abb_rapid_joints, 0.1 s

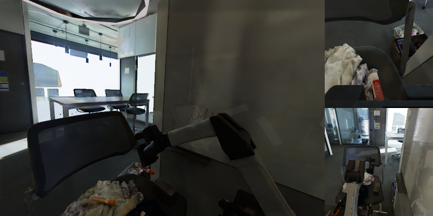R joints 1 126 97 -13 8 5, 569 -15 132, 74 -13 -66, -15 -99 3, 13. Camera 119 418 537, 62 -77 -15, -77 -63 5
MoveAbsJ [0.6,125.7,96.8,-13.0,8.3,4.6], vmax, fine, tool0;
g_MoveTo 12.5;

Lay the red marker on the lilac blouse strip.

MoveAbsJ [3.4,132.4,102.9,-12.5,10.1,7.8], vmax, fine, tool0;
g_MoveTo 0.0;
